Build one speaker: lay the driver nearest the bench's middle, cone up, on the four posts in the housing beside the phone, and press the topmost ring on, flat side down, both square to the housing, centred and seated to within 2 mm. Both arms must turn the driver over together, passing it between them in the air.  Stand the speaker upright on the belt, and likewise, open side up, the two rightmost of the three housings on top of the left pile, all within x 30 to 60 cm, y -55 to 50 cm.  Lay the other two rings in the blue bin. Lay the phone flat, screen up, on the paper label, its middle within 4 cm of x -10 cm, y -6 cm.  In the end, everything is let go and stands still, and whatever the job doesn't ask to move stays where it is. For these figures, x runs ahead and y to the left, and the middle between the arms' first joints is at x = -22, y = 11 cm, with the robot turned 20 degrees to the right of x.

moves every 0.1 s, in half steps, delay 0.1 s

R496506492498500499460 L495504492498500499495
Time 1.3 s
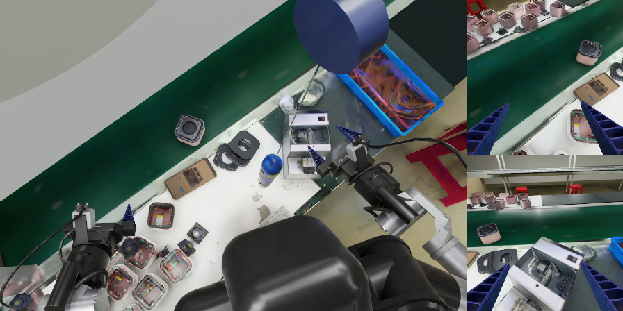C575 R565723324446529579582500557104e633672215 L418722274497558582600502503103e434695156

R492512487494500498460 L489506483494502500495
R481528465487498495460 L471516462487504502500
R474538450482498496476 L460522445482504502500
R461552431477494494488 L443534422474504501500
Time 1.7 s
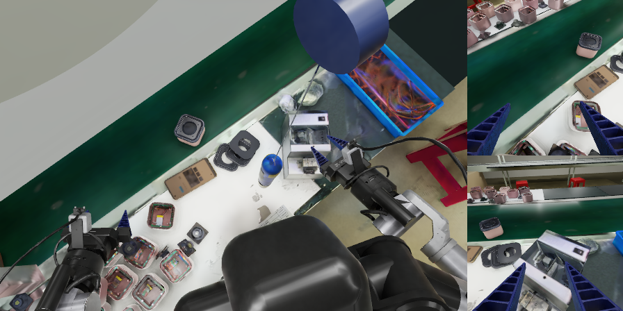C575 R561728317446537576582502557049e633672214 L414725267499564577600502500099e431690153

R454564415474490490500 L435538408468508499500
R449570407472484488500 L427540401468508501500
R446572402474478489500 L427540401468506501500
R441568404478470490500 L439534416472504501500
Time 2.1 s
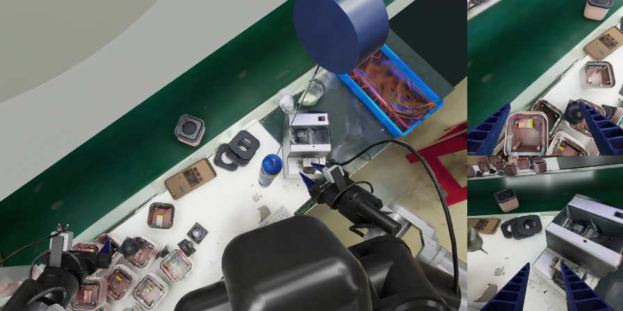C575 R552743299443555560576507565046e634672216 L401733248504580560600501492099e427679149

R441568404480466491500 L450526433478504501500
R436564407484460490500 L470518455485504499500
R432564405486456491500 L481510472492502499500
R420554411491450495500 L490504488
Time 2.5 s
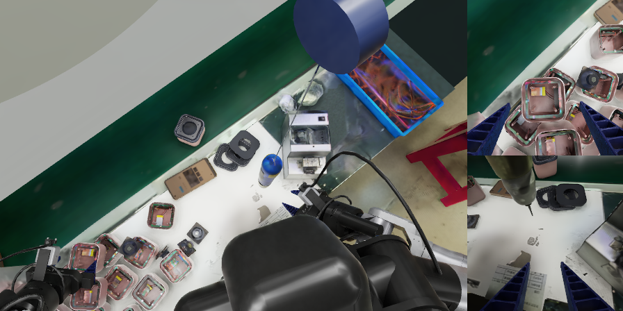C575 R538756279433566535555511583046e634676228 L394737238506586550599500489099e424675149

R411548417495448496500 L495502496
R399532431501450498500
R387520442504454499500
R378506456508462503500
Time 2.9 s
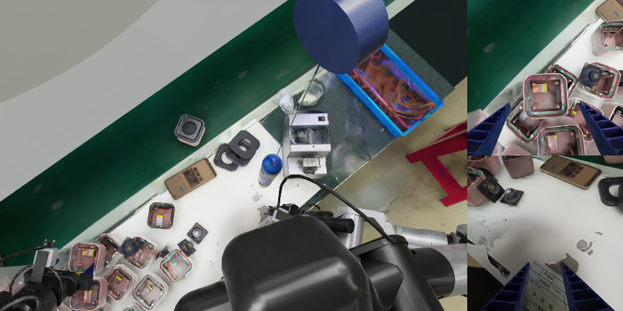C575 R517764263427568509521510597046e626689243 L393738237506586550599500489099e424674149

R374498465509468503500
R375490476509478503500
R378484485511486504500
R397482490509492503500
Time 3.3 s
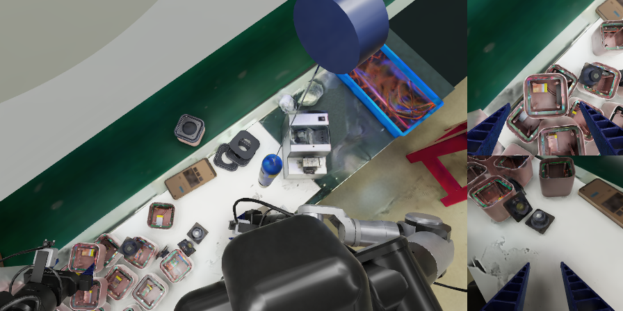C575 R491762258424565501504503600046e609704249 L393738237506586550599500489099e424674149

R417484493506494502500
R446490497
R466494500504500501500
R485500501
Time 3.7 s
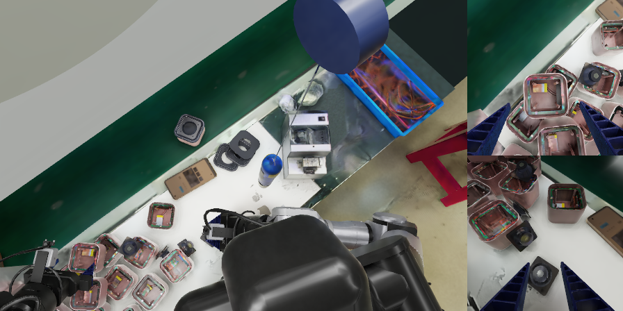C575 R479760257423564502502500600046e597711250 L393738237506586550599500489099e424674149

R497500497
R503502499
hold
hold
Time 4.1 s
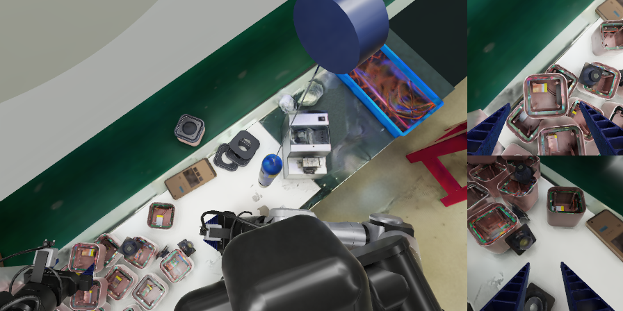C575 R478760257423564502502500600046e596712250 L393738237506586550599500489099e424674149

hold
R510506497500498500500 L500508500
R517508494500496500500 L502516501500498500500
R539516486498490499500 L501532504500496500500
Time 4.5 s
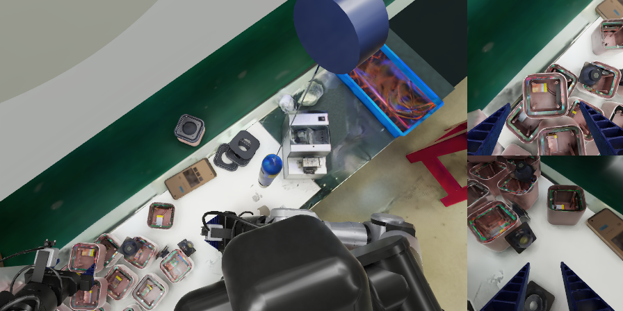C575 R480761257424564501501499600046e599710251 L393739237506587550599500489099e424675149

R558520481500484500500 L502544507500496500500
R564526483500484500500 L502544505
R558524481498486499500 L502540507
R531530490501492498500 L500538506
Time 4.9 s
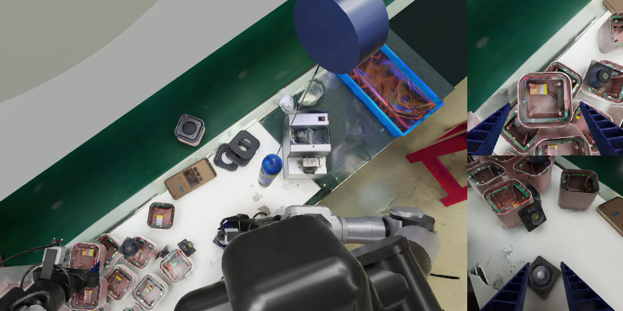C575 R492766253424564492490501599046e607705253 L393748238505587549600500491099e425679150

R501534496 L502536507
R489530496 L500528506
R489526500 L500522506
R493512502499498502486 L499512504500498500487
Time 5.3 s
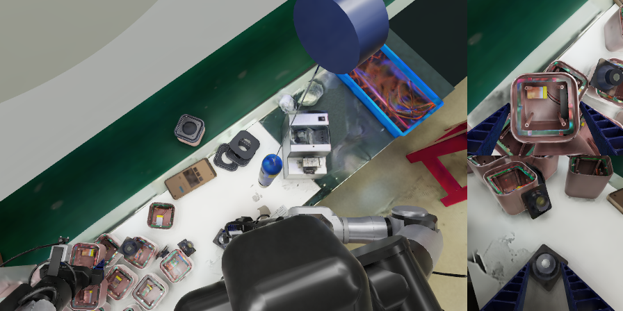C575 R492772252424565491489500599046e608704254 L394754239505587549600500491099e425681152

R496502501500498500486 L500504500500498500487
R499500502502500501493 L500498500502500501493
L499498502
hold
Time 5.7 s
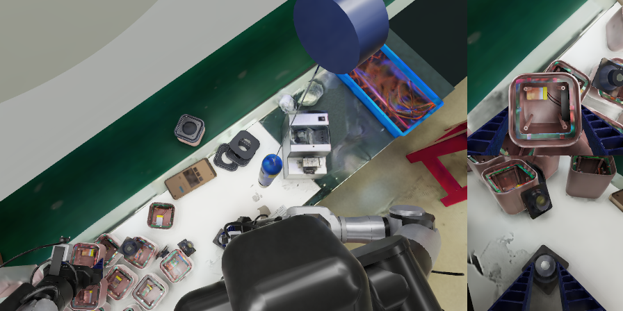C575 R492772251424564491488500599034e607705254 L394755239505587550600499491087e425682152

hold
R499500502500500500490 L500500500500498500491
R499500502500500500490 L500500500500500500491
R499500502500500500467 L500500500500500500460
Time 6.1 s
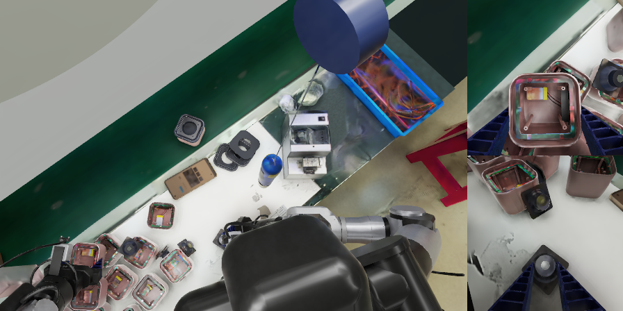C575 R492772251424564491488500599033e607705254 L394755239505587550600500491083e425682152

R499500502500500500467 L500500500500500500460
R499500502500500500467 L498500499500500500460
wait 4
R500488500 L500488500
R500478500 L500476500
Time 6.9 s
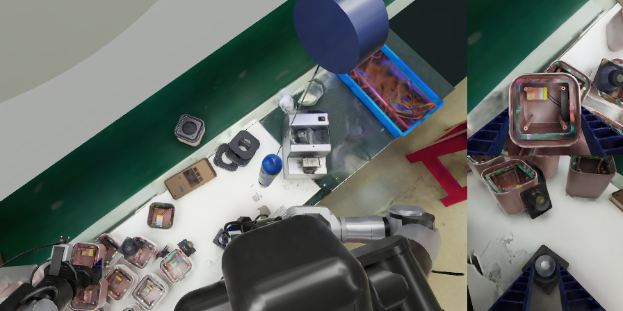C575 R492772252424565491488500599033e607705254 L393754239505586550600499492083e425681152

R494460500495504502490 L499464504
R490450498488508504490 L495458509
R479444499471516509490 L476476530499496502490
R470446500457524512490 L461498548499494504490
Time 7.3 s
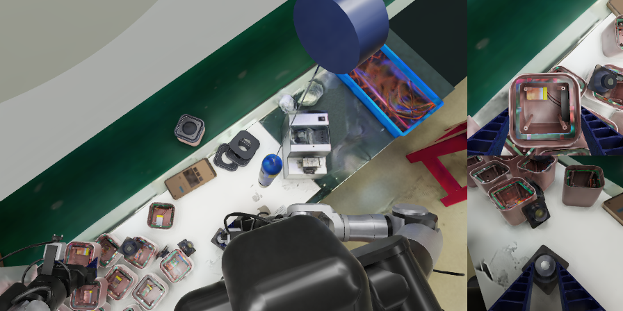C575 R490763251422561488495512599033e607704254 L391747242503587550600500493083e421680155

R461448507448532515490 L446518572499492502490
R456450505439538516490 L434528589499488502490
R455456507433538514490 L428534599499484502490
R456458505433536514490 L429538602500484500490
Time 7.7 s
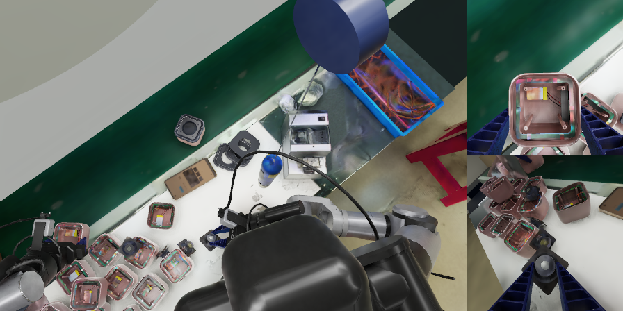C575 R481752252412546486515555582033e606706253 L378753259498587549600502502083e413683171

R456462510433536514490 L434538599501484498490
R456464505431536513490 L441538593501482496490
R454468509431536509490 L460540570501486496490
R455466507431534509490 L471542549501490498490
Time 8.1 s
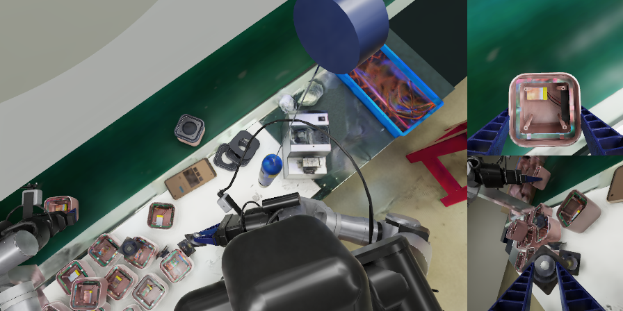C575 R471744254406532491526589539033e600710247 L366761277493587549599500514083e409688191

R454466509431532509490 L485544522
R454468509429530508490 L497544508
R456470510431528509490 L501534498
R459474508433526508490 L502522501
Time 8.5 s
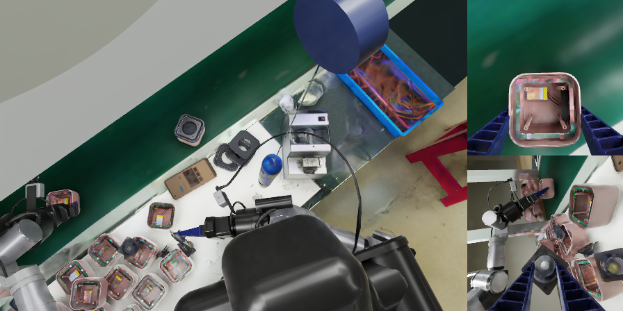C575 R461737256403522499522596483033e592715237 L364769280493587549599499516083e410691199

R466480507445518505490 L499508502
R472482507456514503490
R481488506470510502490e487504502
R489492502482506502490e498500516
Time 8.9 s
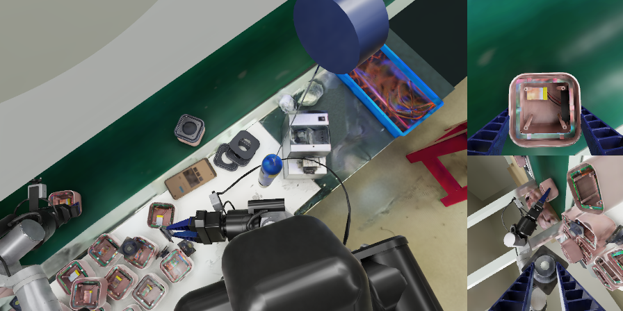C575 R455733258402520503515585449033e585717231 L364770280493587549599499516083e411691200

R494498498494500500490
R498498495
hold
hold
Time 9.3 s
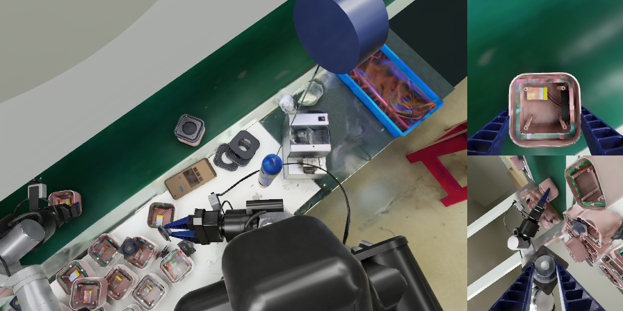C575 R454733258402520503516583447033e585717232 L364770280493587549599499516083e411691200

hold
L500500500502500501514
hold
L501502498500500500513
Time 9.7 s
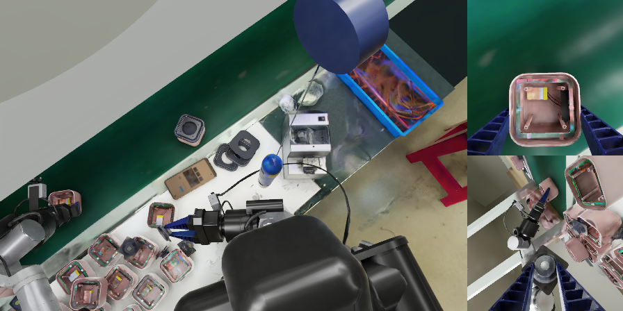C575 R454733258402520503516583447033e585717232 L364770280492586550599500516094e411691200

hold
L501490498
L501480496
L499454491
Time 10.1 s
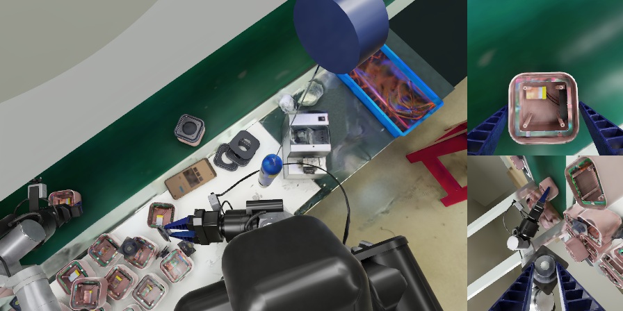C575 R454732258402520503516583447033e585717232 L364768280492586550599500516097e410690198

L500436487
L517436487503502497500
L537448486503502491500
L566460475508502479500
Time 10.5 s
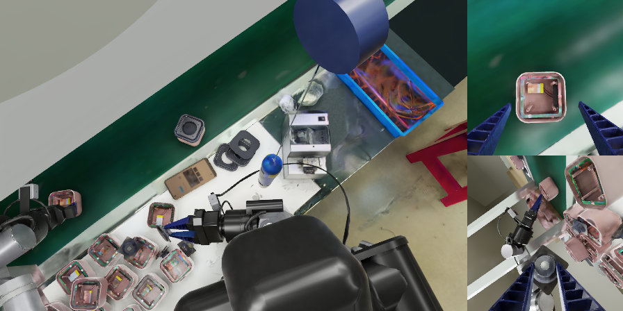C575 R454732258402520503516583447033e585717232 L368756277496586551599495516097e409688190

L589464473514502473500
L607474464517502466473
L616474463518502462473
L615474459519500460485
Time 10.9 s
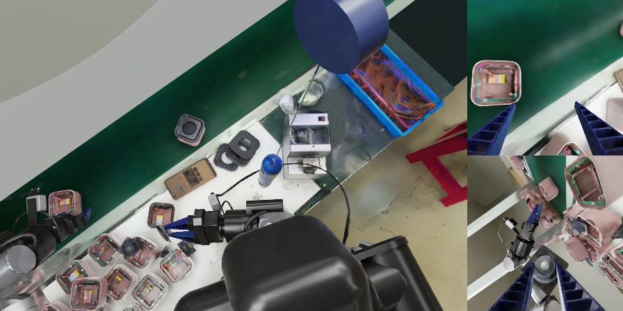C575 R454732258402520503516583447033e585717232 L390749272518577561594469512072e414690177

L618470458519500458500
L614468454520498456500
L613466454520498456500
L609464452521498454500
